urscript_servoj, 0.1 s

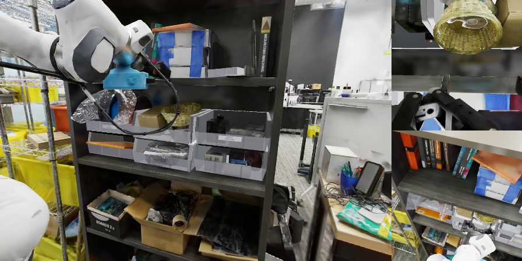R joints 10 -49 1 -156 8 172 -7, 485 86 484, 88 17 -44, -19 98 0, 83. Camera -26 -403 473, 82 53 -23, 55 -84 1
servoj([0.1680, -0.8483, 0.0201, -2.7204, 0.1367, 3.0090, -0.1238])
rq_move(15)

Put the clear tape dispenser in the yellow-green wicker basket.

halt
